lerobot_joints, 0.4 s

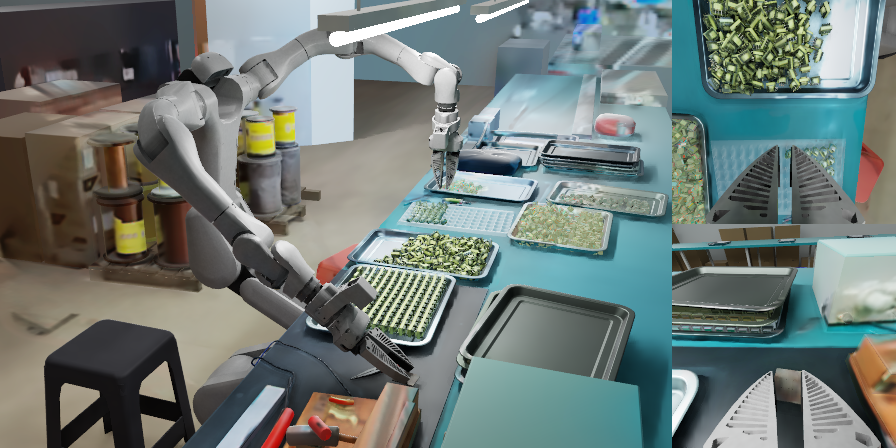R joints 23 -73 -152 -89 102 8 -4, 665 -472 34, 79 5 -62, 6 -100 -1, 35. L joints -45 40 155 -75 -39 10 -68, 564 409 169, 0 9 -100, -100 1 0, 15. Camera 945 -1674 800, -31 88 -34, 94 34 0
{"right_j1.pos": 23.0, "right_j2.pos": -73.5, "right_j3.pos": -152.1, "right_j4.pos": -89.0, "right_j5.pos": 101.9, "right_j6.pos": 7.6, "right_j7.pos": -3.8, "right_grip.pos": 29, "left_j1.pos": -45.4, "left_j2.pos": 40.5, "left_j3.pos": 155.2, "left_j4.pos": -74.5, "left_j5.pos": -39.3, "left_j6.pos": 9.7, "left_j7.pos": -68.5, "left_grip.pos": 12}

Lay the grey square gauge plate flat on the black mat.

{"right_j1.pos": 19.8, "right_j2.pos": -71.5, "right_j3.pos": -151.5, "right_j4.pos": -87.0, "right_j5.pos": 102.7, "right_j6.pos": 9.4, "right_j7.pos": -3.1, "right_grip.pos": 47, "left_j1.pos": -45.4, "left_j2.pos": 40.5, "left_j3.pos": 155.2, "left_j4.pos": -74.5, "left_j5.pos": -39.3, "left_j6.pos": 9.7, "left_j7.pos": -68.5, "left_grip.pos": 13}
